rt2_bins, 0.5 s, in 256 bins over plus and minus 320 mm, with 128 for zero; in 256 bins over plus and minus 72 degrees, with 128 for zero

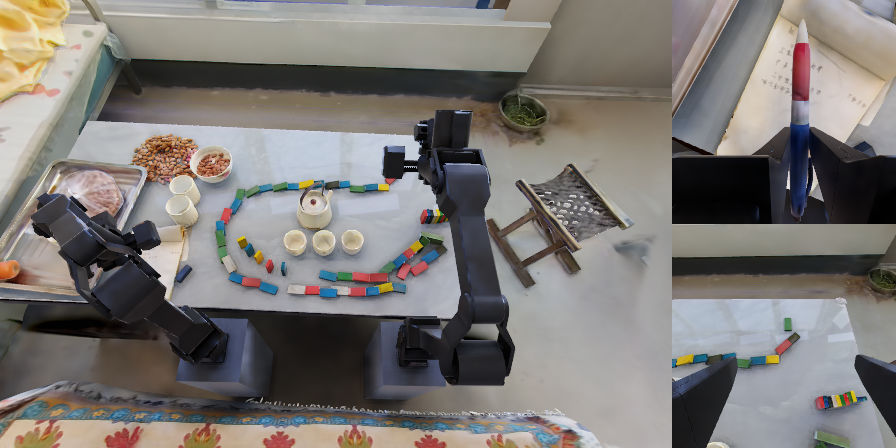R 349 -227 272, 76 0 -65, 0 -100 0, 86. L 184 435 69, 13 -4 -99, 49 -86 10, 11. Camera -149 -39 845, 50 -1 -87, 2 -100 2

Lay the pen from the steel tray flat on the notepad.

0 128 128 128 128 128 128 0 128 127 126 128 128 127 255
